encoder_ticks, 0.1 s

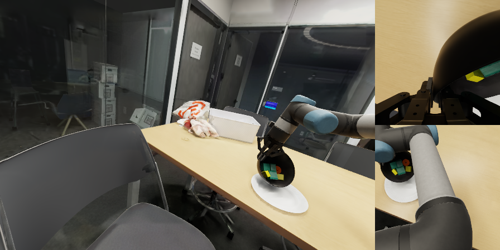R joints -190 -68 86 -112 -76 23, 671 78 135, 10 23 -97, -52 -82 -25, 6. Camera 93 543 442, 93 -15 -33, -10 -98 18
-114,1273,3029,773,1181,2308,6

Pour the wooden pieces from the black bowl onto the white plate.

-130,1169,3256,467,1208,2298,0
